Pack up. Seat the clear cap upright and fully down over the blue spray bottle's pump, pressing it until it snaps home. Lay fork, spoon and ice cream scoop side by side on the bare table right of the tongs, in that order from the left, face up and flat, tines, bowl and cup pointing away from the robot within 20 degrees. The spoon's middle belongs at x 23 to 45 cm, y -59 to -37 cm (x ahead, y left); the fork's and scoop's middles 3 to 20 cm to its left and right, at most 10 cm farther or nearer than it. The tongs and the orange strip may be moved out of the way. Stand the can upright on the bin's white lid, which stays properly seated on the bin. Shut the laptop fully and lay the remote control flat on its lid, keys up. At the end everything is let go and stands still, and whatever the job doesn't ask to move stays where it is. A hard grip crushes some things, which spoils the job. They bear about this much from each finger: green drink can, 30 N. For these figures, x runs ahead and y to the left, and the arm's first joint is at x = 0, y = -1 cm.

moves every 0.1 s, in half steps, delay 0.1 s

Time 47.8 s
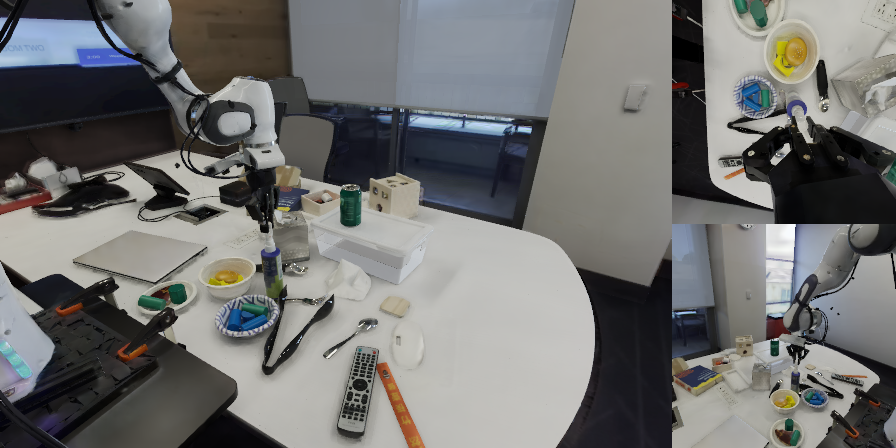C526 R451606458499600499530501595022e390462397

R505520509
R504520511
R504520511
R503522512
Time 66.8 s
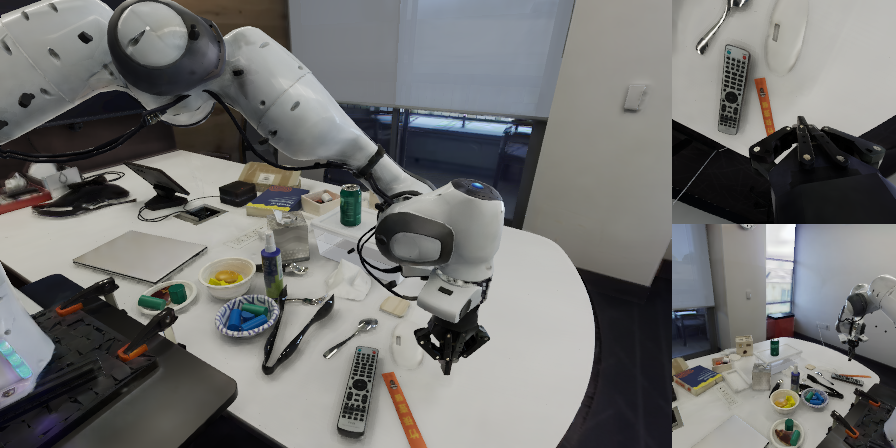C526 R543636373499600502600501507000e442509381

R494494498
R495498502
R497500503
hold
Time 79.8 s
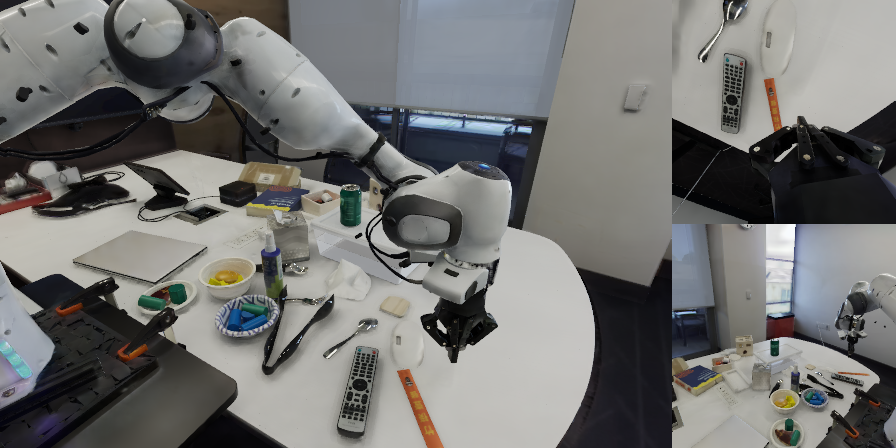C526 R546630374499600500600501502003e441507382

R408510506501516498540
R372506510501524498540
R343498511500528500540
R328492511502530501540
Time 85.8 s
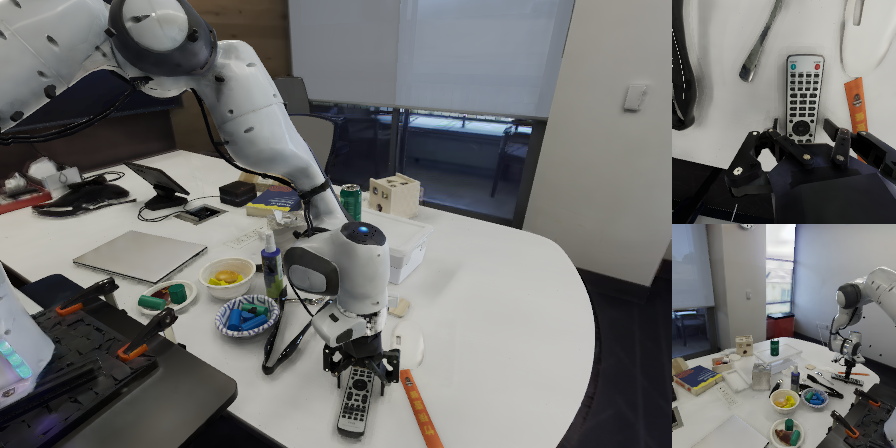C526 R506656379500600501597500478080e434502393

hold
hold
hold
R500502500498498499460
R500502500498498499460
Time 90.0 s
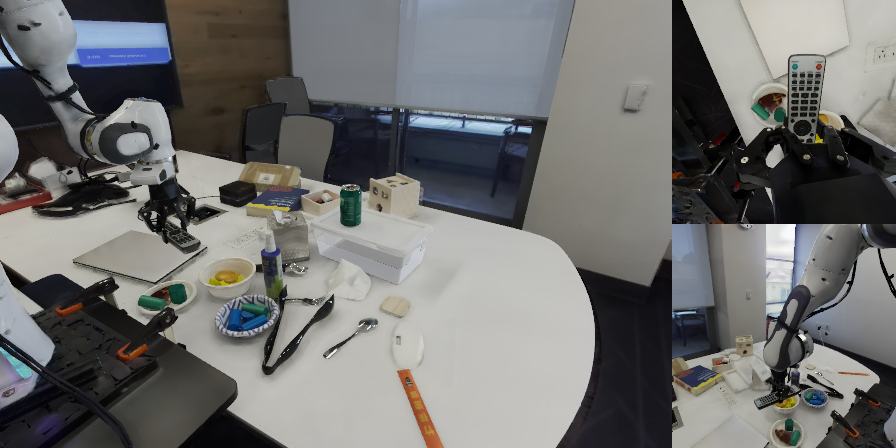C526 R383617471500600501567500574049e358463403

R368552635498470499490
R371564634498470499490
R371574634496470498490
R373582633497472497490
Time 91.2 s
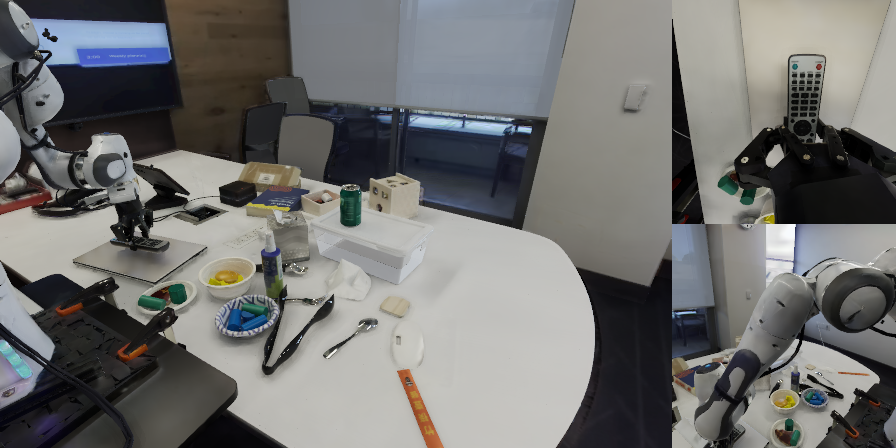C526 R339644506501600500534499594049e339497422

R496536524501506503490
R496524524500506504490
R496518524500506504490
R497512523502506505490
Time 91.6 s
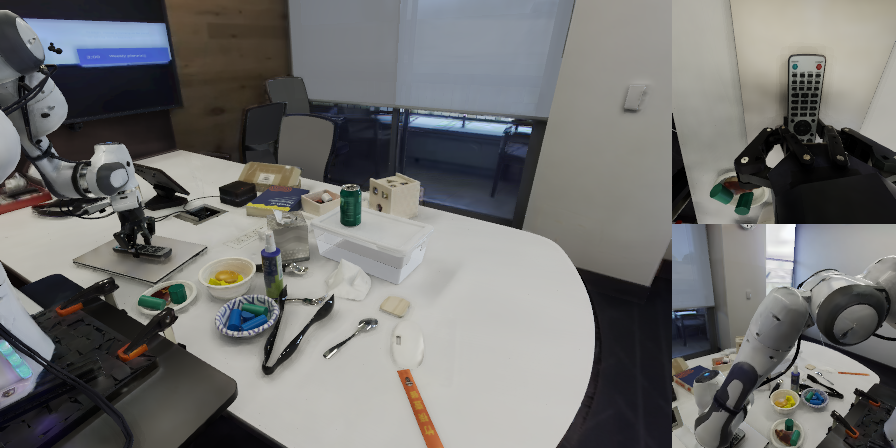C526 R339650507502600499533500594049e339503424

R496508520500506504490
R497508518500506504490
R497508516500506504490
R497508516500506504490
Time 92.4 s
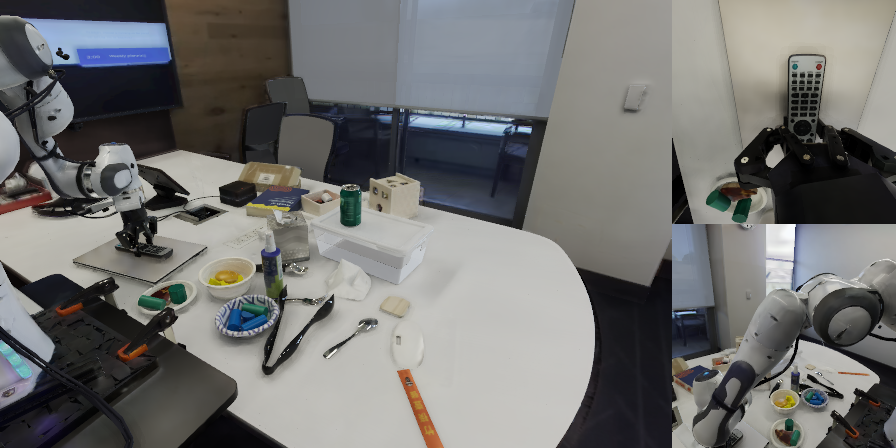C526 R339650509500600500535500594049e341504425

R499504497
R498504495
R498504495
R498504495498500499519
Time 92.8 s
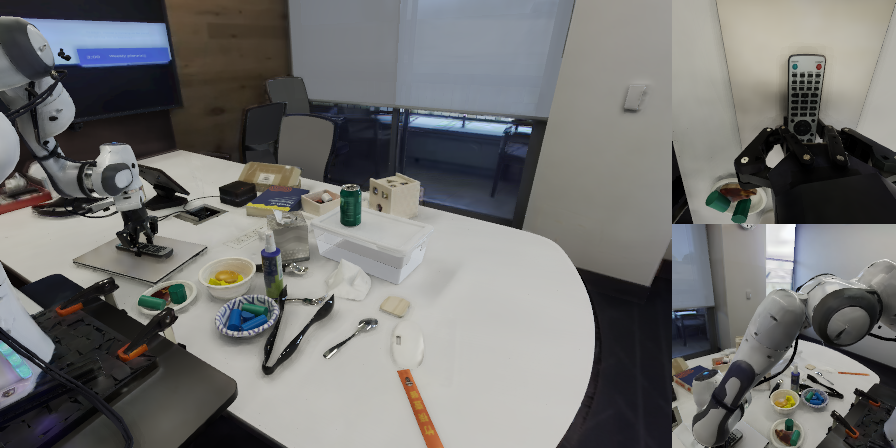C526 R339651510500600500536500593049e341505425

R498504495498500499519
R498504495498500499519
R499502497501500498512
R502496501
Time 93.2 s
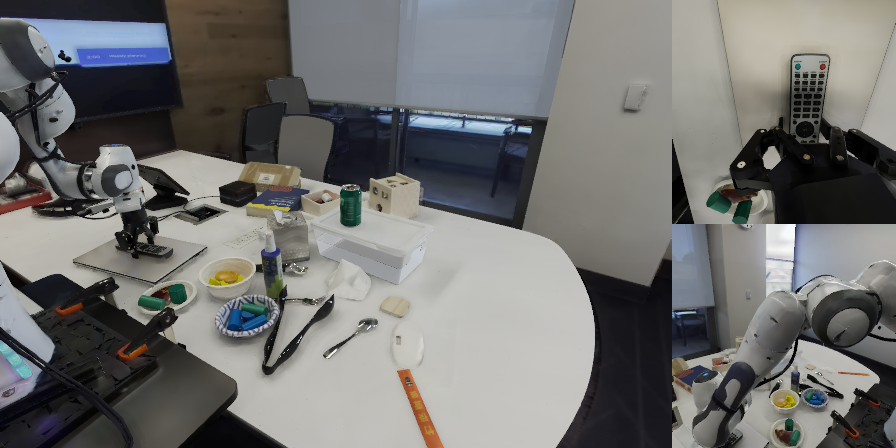C526 R338652509500600499536501593066e341505426

R503494503
R502494501
R502494501
R502494501
R504494502
R504494502
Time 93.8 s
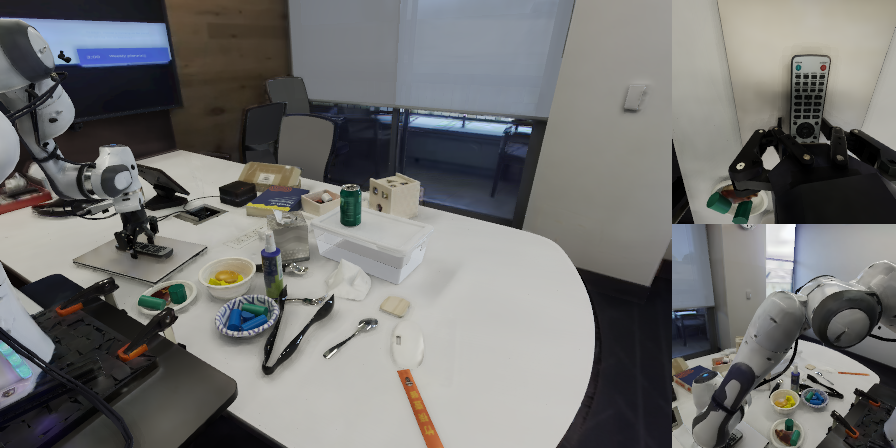C526 R338652509500600500536500593068e341505426

R504496500
R503496499
R503466499
R503434497
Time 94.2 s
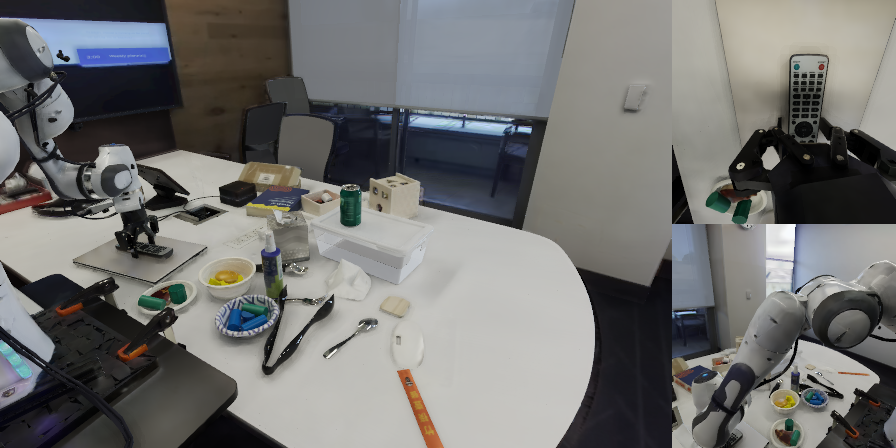C526 R339651510501600500536499593068e341504425

R544410488494494498500
R585394474487488494500
R631412458480480491500
R658432450477474492500
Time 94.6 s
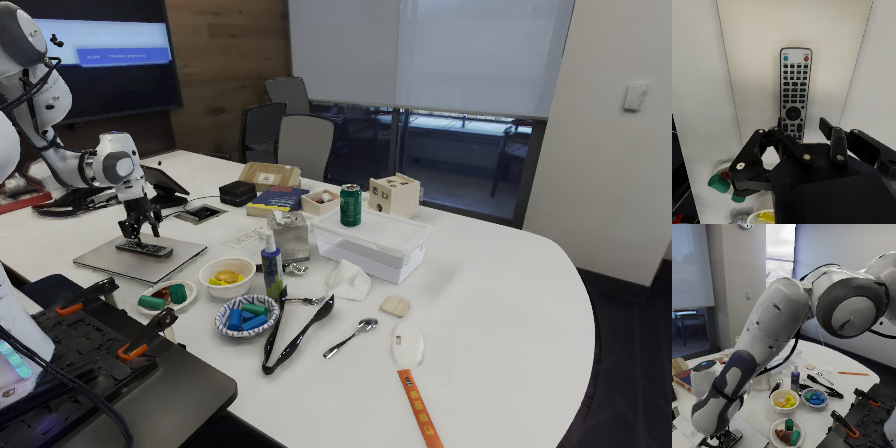C526 R346641511504600500534499594068e342499424

R669460446475472493500
R672478445474470495500
R670488449474470495500
R664490453474470495500
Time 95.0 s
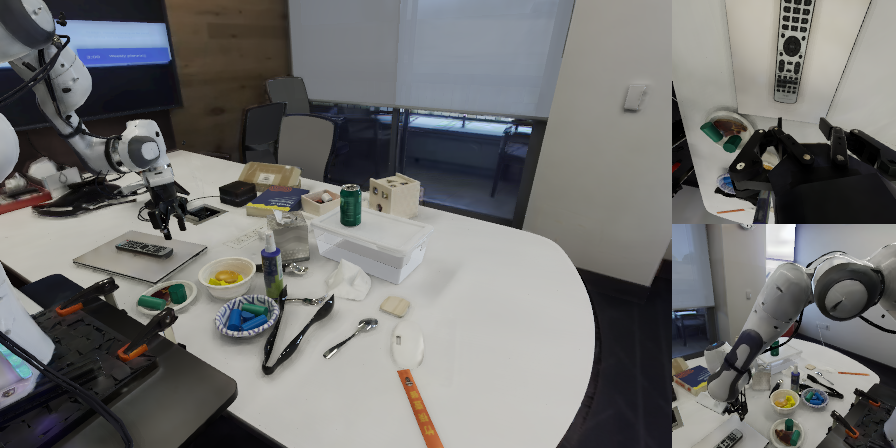C526 R376635505513599489522508597068e351493424

R662492457473470497500
R661494460473470497500
R662496467473470497500
R666502473473470497500
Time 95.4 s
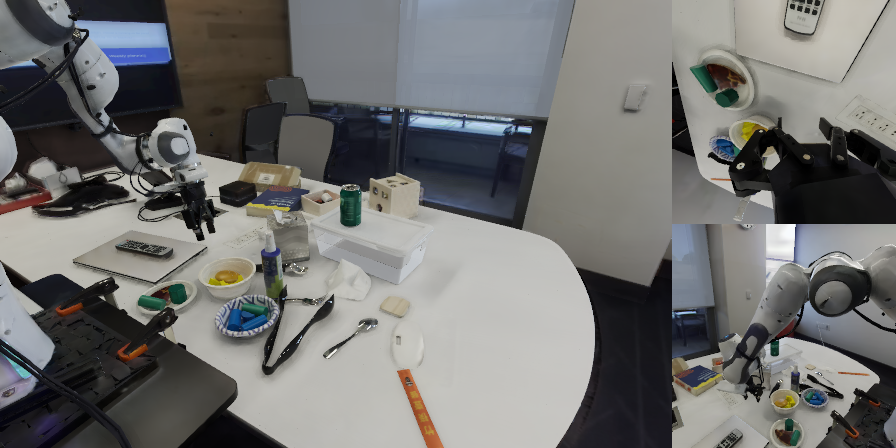C526 R402632498519596479512519598068e359493426

R657506478472470499500
R649512481474472500500
R616514489478476501500
R586514493482480501500
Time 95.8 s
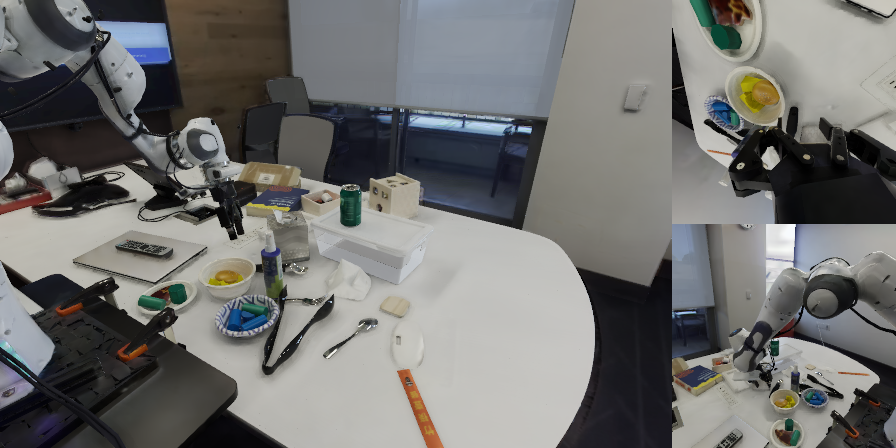C526 R423631494525593472503528596068e367496427

R546514500488486503500
R518512503489488504500
R504510506491492505500
R500508504494492504500
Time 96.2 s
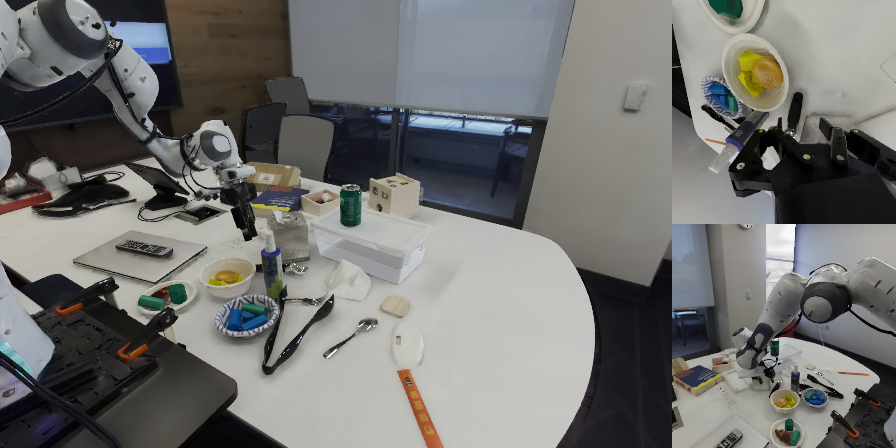C526 R431632494527591469499532595068e370500429

R501508503494492504500
R502508501494494504500
R500508500496494505500
R502506501
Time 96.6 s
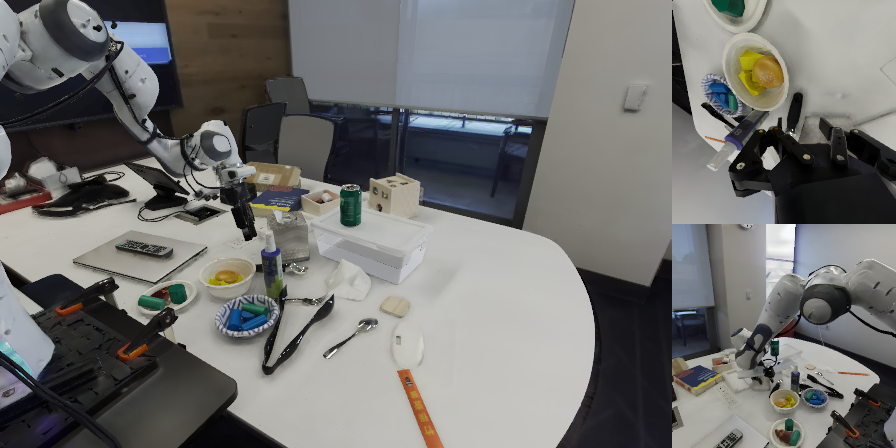C526 R431633494527591468497534594068e370501429

R502504501
hold
hold
R496500500
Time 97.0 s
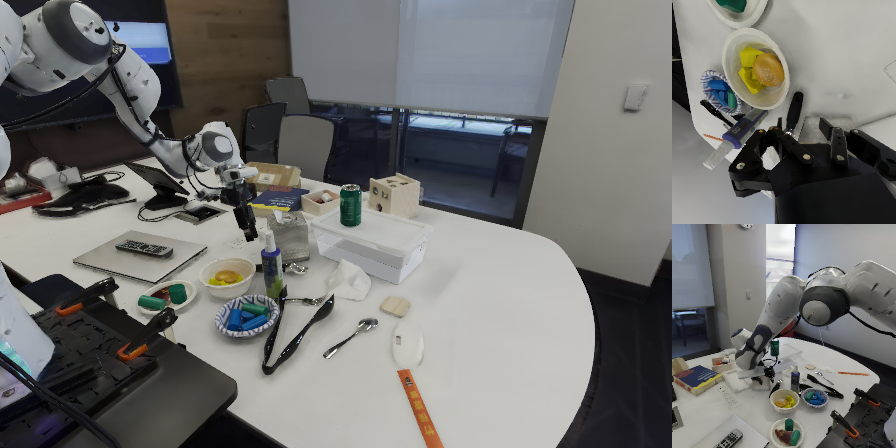C526 R432633494527591467495535594068e371502429

R494500499
R494500499
R496498500
hold
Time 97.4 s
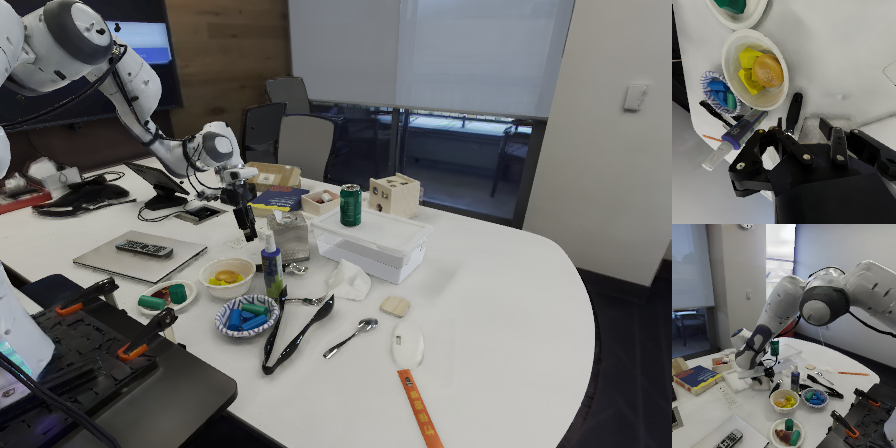C526 R432633494526591468495535594068e371502429

hold
hold
R509514493500502500483
R520532489500502500483
R526548485500502500486
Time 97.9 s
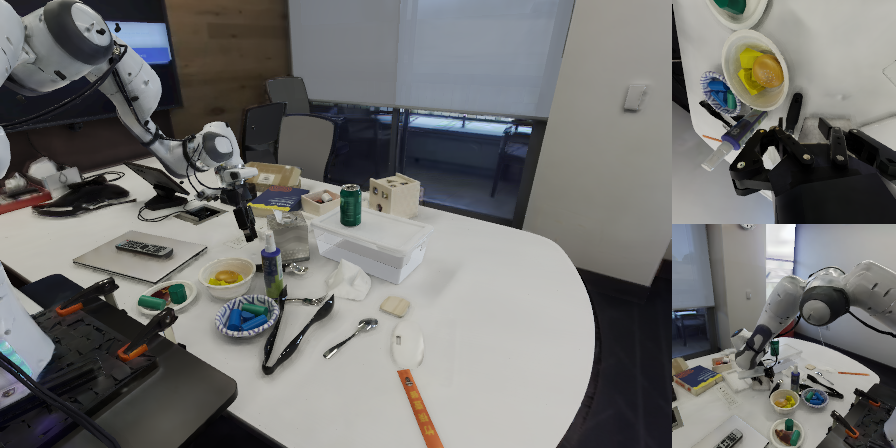C526 R432634494526591467495535594060e372502429

R530560485
R528560490
R523556497
R518550499
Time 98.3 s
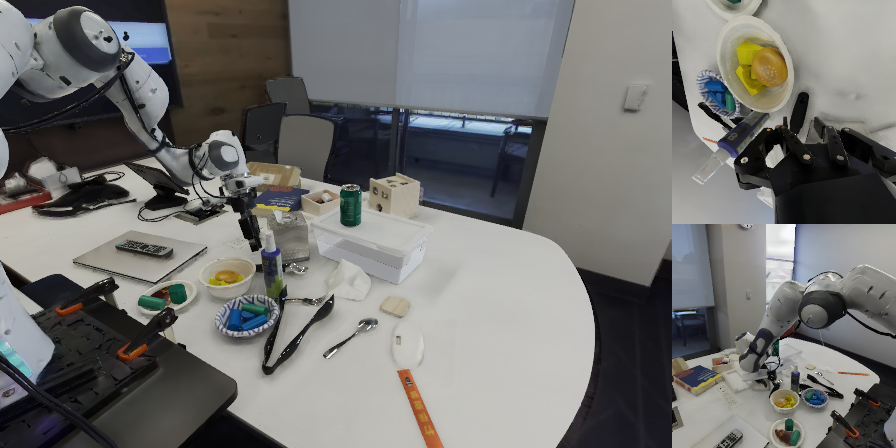C526 R435640490525591466497536593050e374505430

R514546502
R513544501
R513544501
R513544499
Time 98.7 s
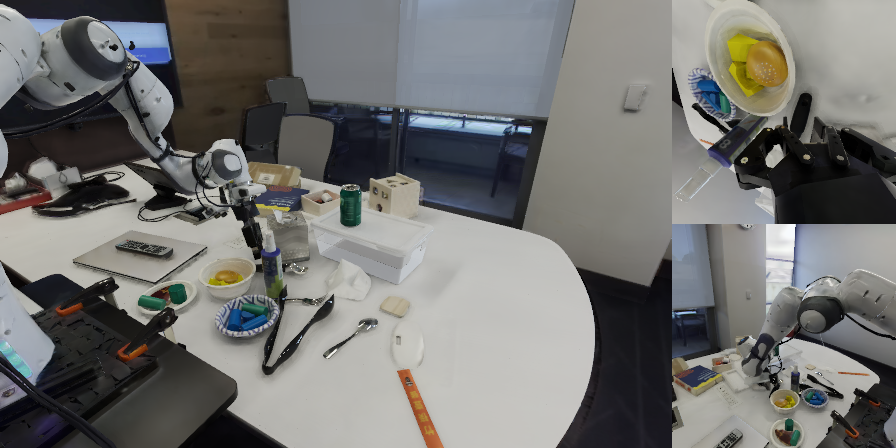C526 R437645488525590466497536593050e375509431

R513544499
R511538500
R508532501
R506528502
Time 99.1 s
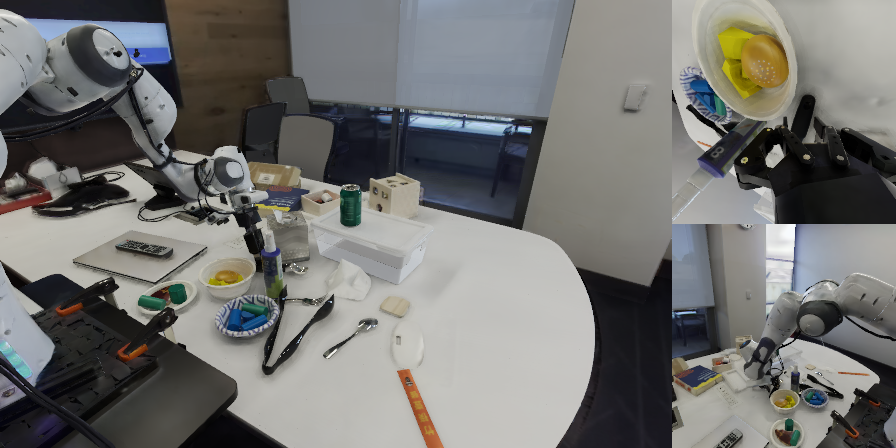C526 R438649487526590466497537593050e376511431

R505524504
R504520506
R504518506
R503514508
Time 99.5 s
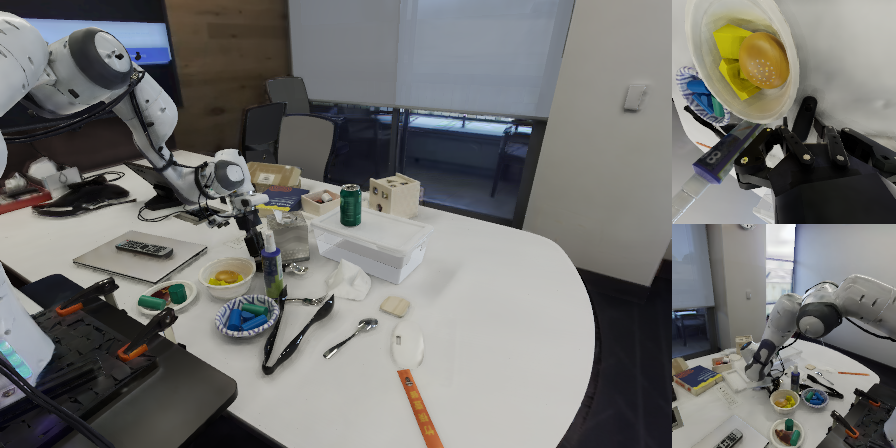C526 R439651486526590466496537593050e376512431

R503514508
R503514508
R503514508
R504512506
R505508504
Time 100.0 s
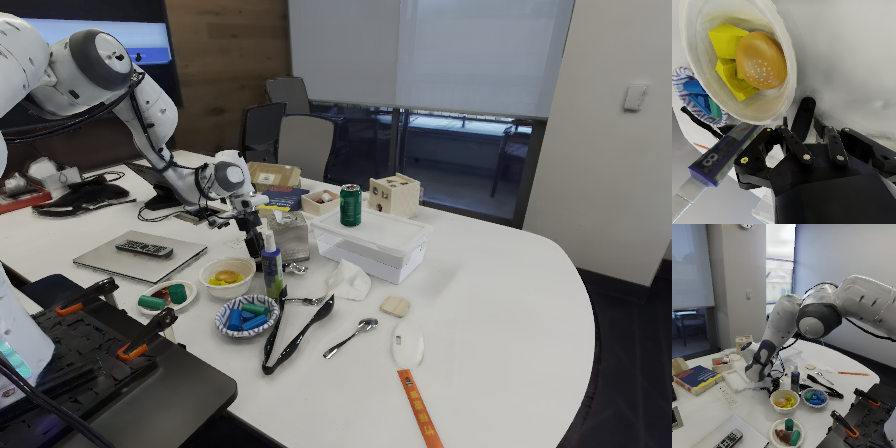C526 R439652486526591467496535593050e376513431

R504504502
hold
hold
hold
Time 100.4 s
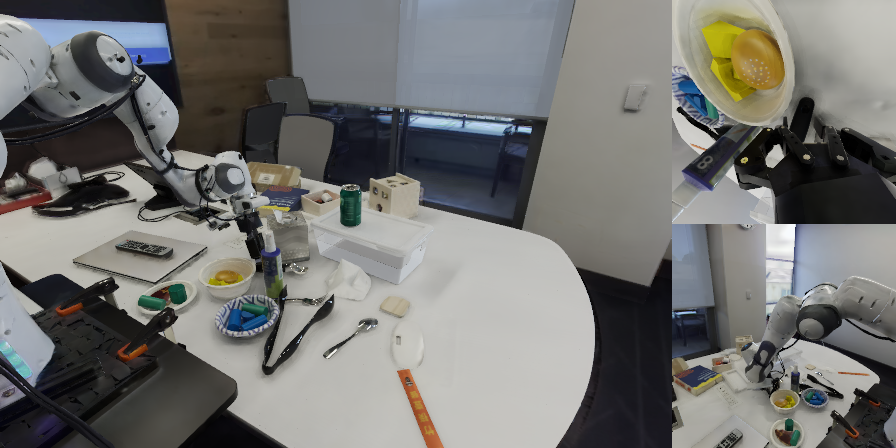C526 R439653487525591467496535594050e377514431

R503498499500498500460
R503498499500498500460
R503498499500500500460
R501498498500500500462
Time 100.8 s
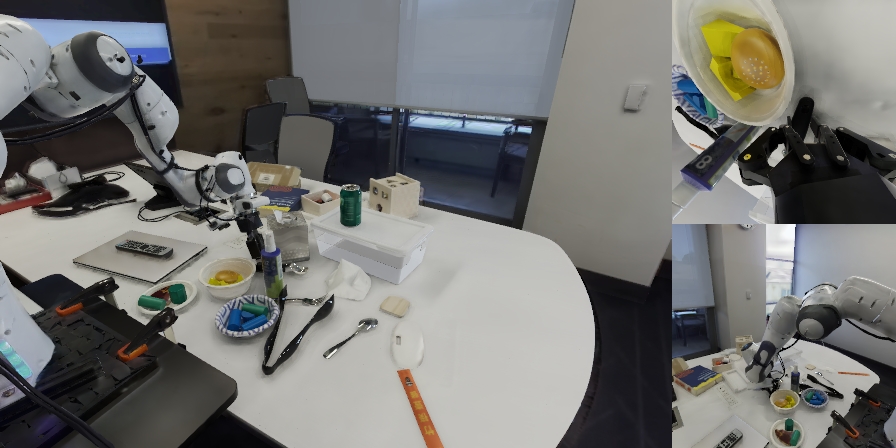C526 R439653487526591468495535594032e377514431

R501498498500500500468
R501498498500500500468
R501498498500500500468
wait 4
R499482497
R497468497
R495452496
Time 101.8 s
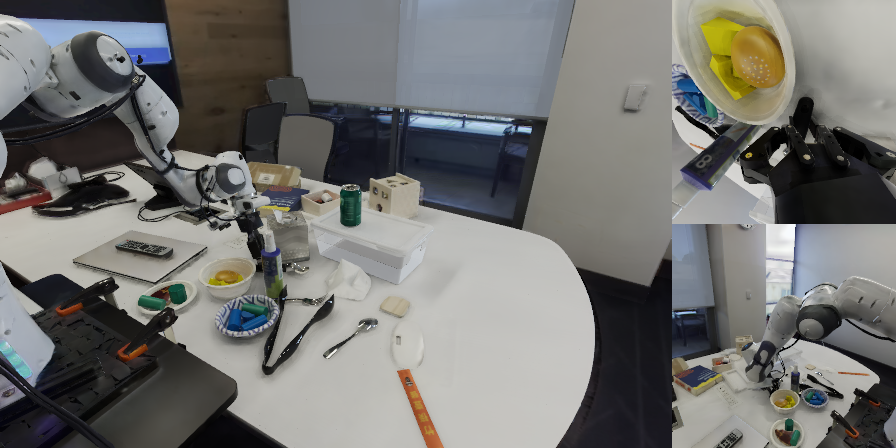C526 R440653487526591468495534594032e377513431

R492438494
R488428493
R486422487
R485424485
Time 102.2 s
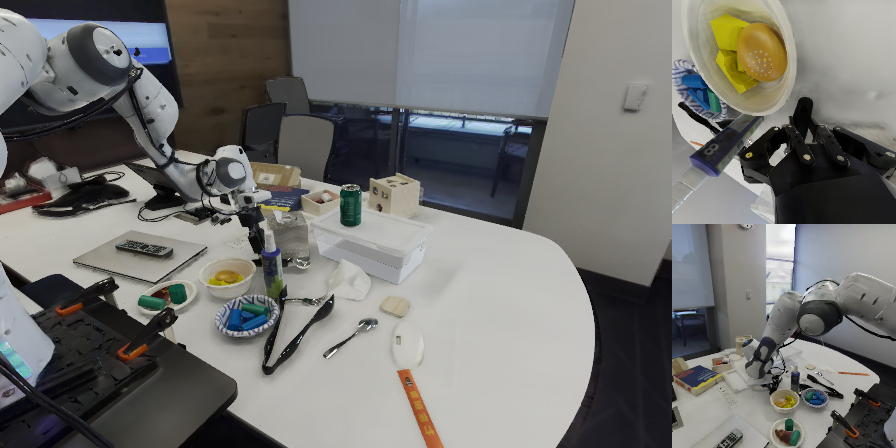C526 R441648488526592469495533594031e376510431

R482428481
R482444481
R485460480
R486470481
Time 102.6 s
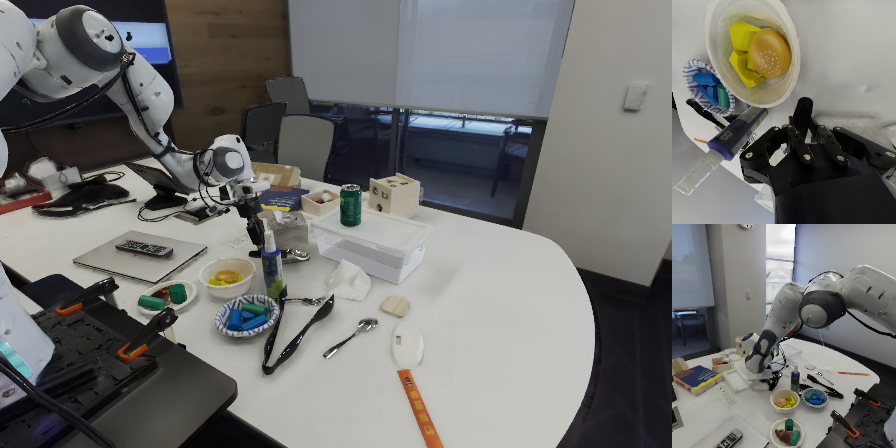C526 R440641488525592470495532595031e375504430

R488476482
R489478484
R488478486
R490478489
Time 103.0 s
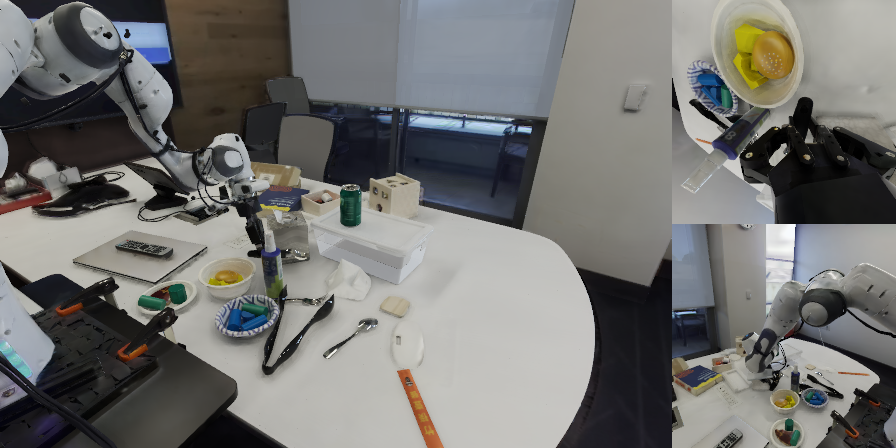C526 R440640487525592469495533594031e375503429

R492482492
R498488495
R502496496
R505502498
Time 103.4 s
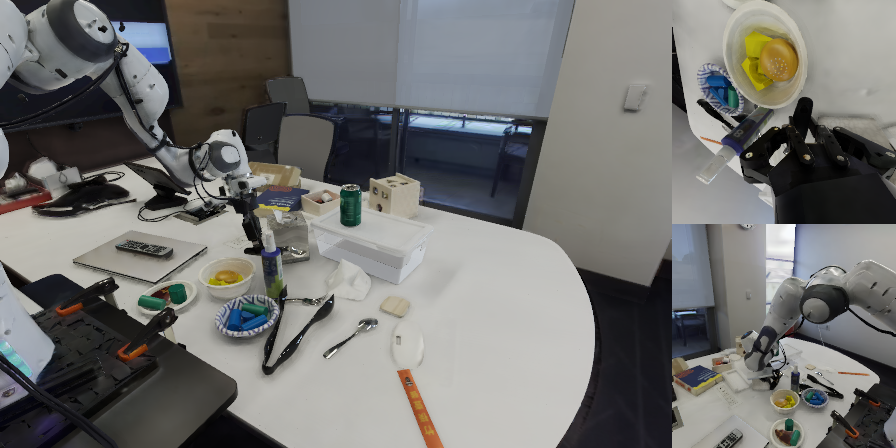C526 R438637486525591468495534594031e374501429

R504504500
R504504502
R502504505
R502504505
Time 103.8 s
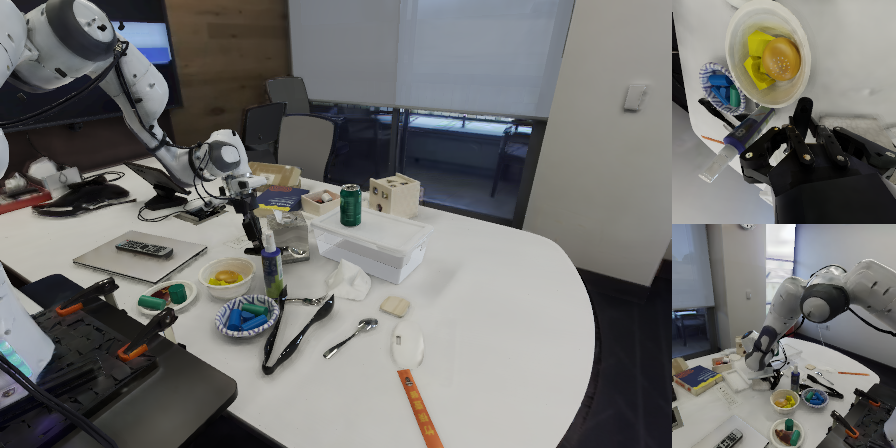C526 R438637485525591467494535594031e374500429

R502504505
R502504505
R502504505
R502504505
R502504505
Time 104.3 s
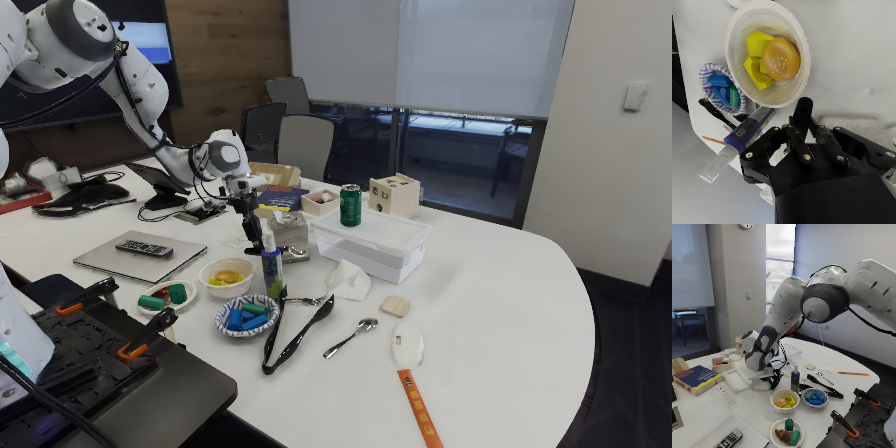C526 R438637485525591467495535594031e374500429

R502504505
R502504505
R502504505
R503506503
R501506503
R502506501
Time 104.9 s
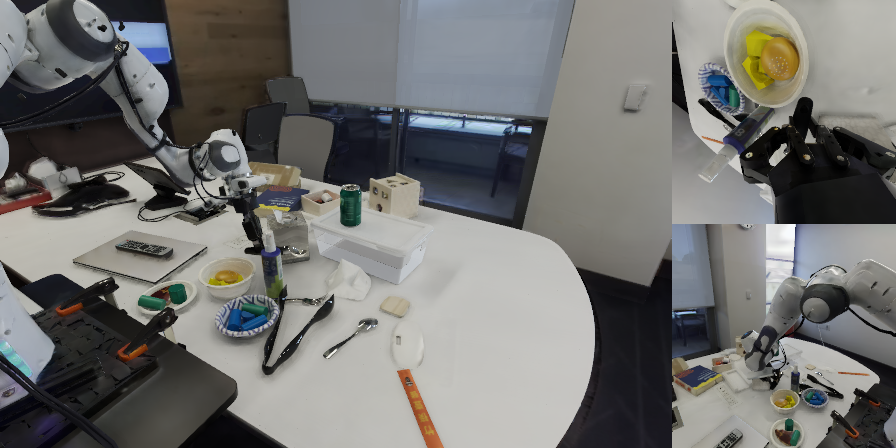C526 R438637486526591468495535594031e374501429

hold
hold
hold
hold
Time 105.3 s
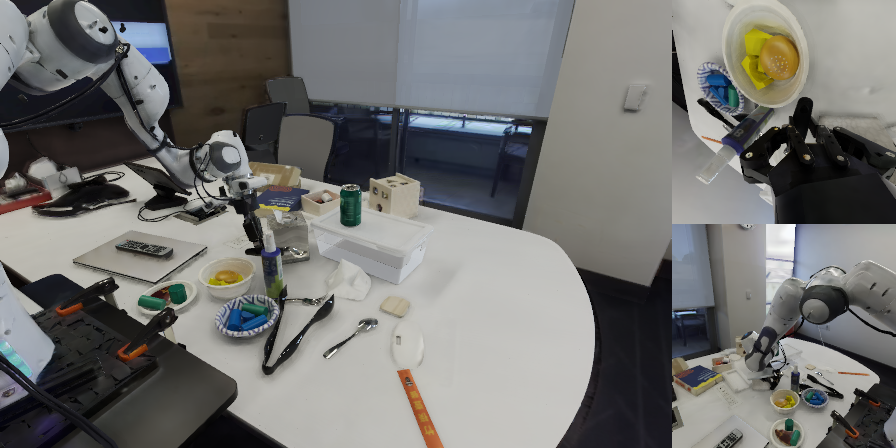C526 R439638486526591468495535594031e374500428

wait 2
R497464501
R498430499
R503374488502496501490
R506328472499494502490
R508300440499486506490
R506292415498478510490
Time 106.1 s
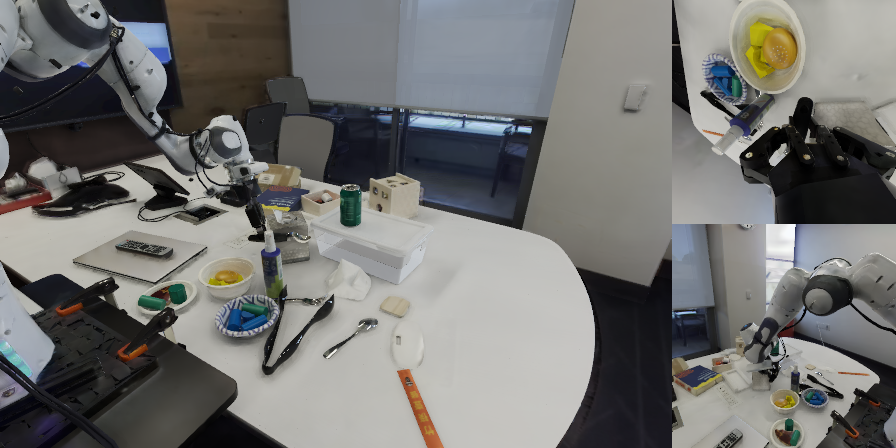C526 R442625489528591471494532595031e374493425

R512314377498472514490
R517340348500468515490
R526382322499466517490
R532414309504464517490
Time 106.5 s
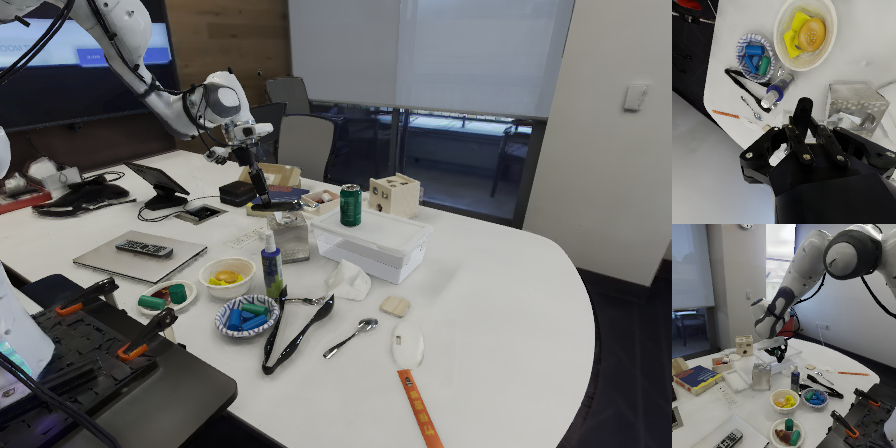C526 R450598477530592474483532593031e375472412

R534446304504464517490
R536464304506464516490
R537478307508464517490
R539484312509464515490
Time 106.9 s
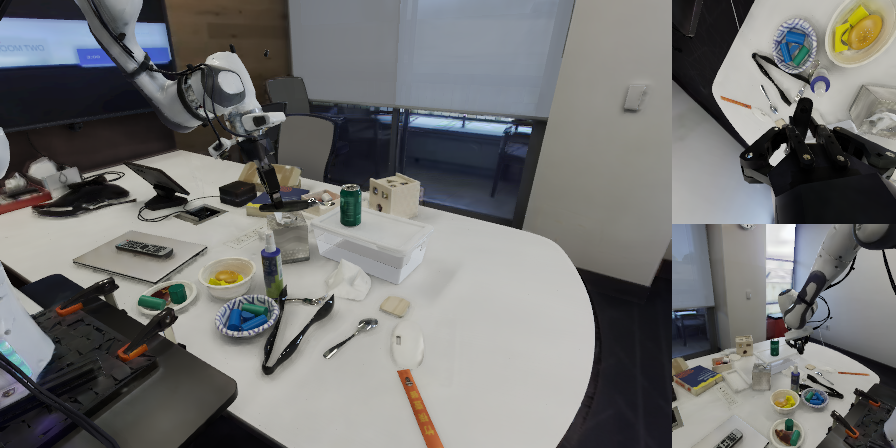C526 R462589451531593478468532589031e379458394

R540488317509464515490
R542490322510464513490
R544492327510464511490
R546494332510464511490
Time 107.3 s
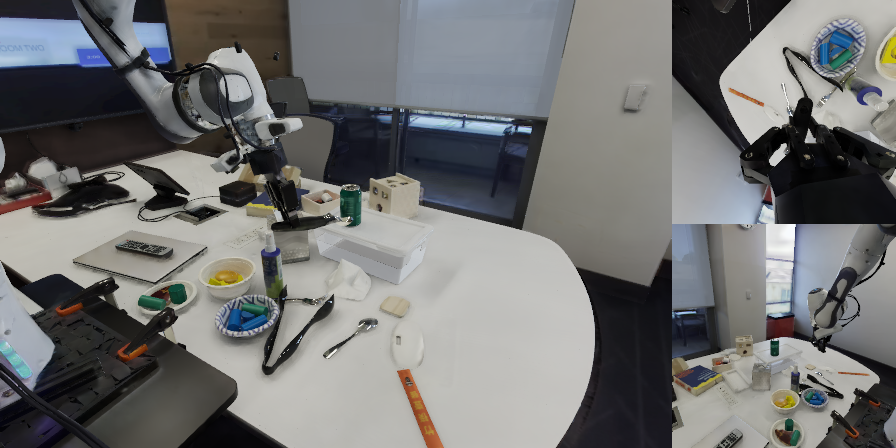C526 R474588423530594484454529584031e385451379

R549496336511464509490
R552498337510464507490
R550508347510466507490
R534510391509474504490
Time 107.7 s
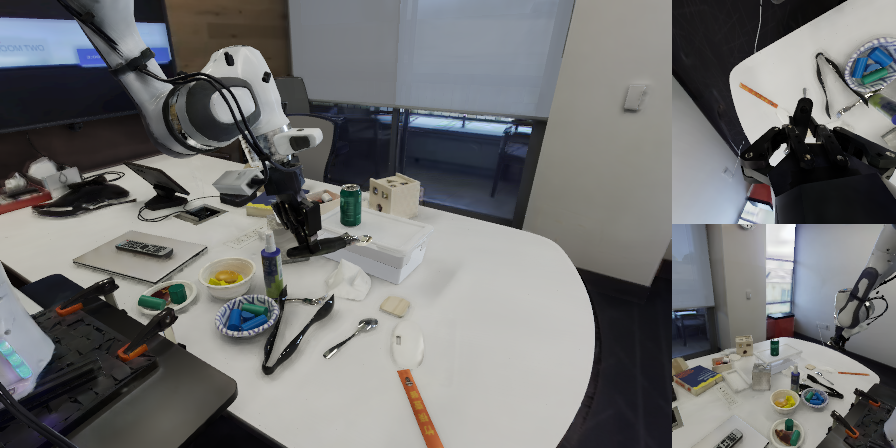C526 R485588394529595492439525576031e390449367

R532514405507474503490
R522516433506478501490
R531528428504476500490
R527534431503480499490
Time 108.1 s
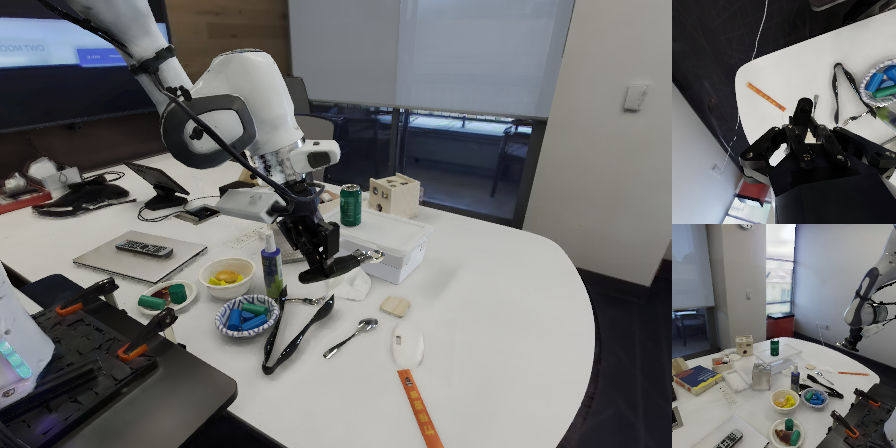C526 R490590381528596499432521570031e394450364

R536544417501478498490
R536542422501480498490
R543558420499478497490
R537558433501480498490
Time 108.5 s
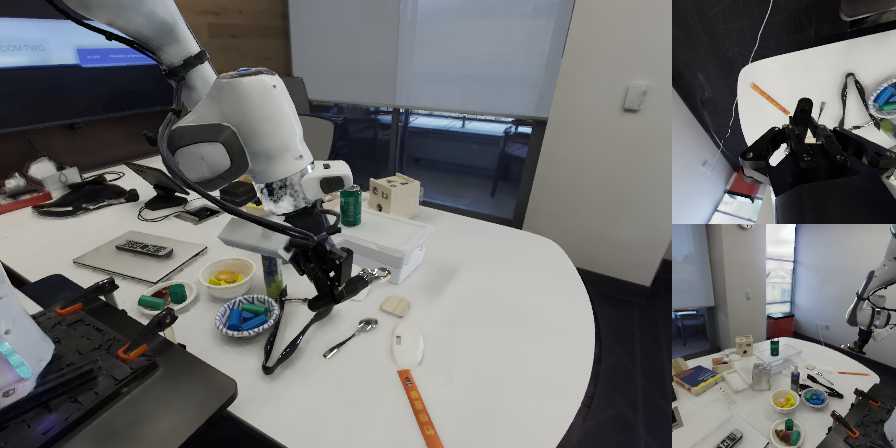C526 R494595371528596503426520565031e400452363

R541578430502478496490
R533570443502480496490
R533606443502478496490
R533638444502474496490
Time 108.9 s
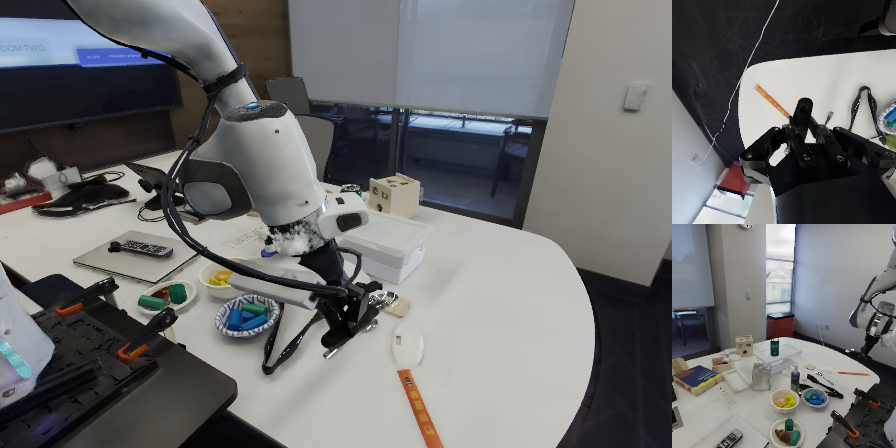C526 R499604361528596507420520557031e412458355

R531670448503472497490
R530692450504472495490
R528678460504478495490
R525658472502482494490
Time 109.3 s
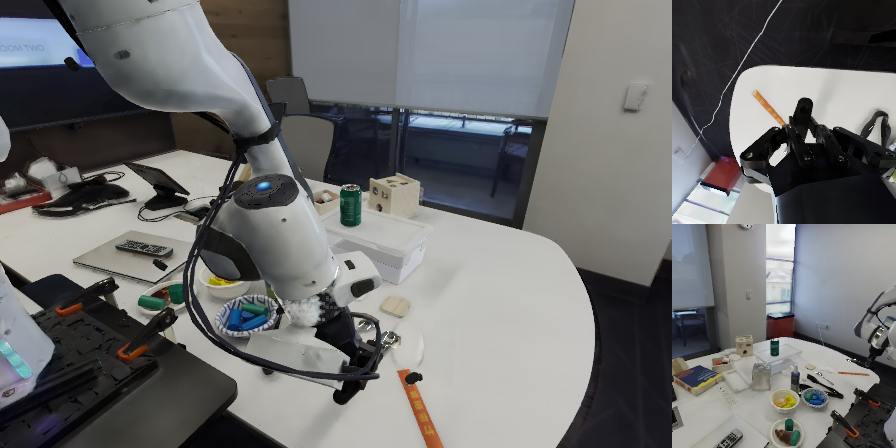C526 R502628352528595512413520546031e429474338

R521628487502486496490
R516606498500490496490
R511584505499492497490
R505572504499494497490
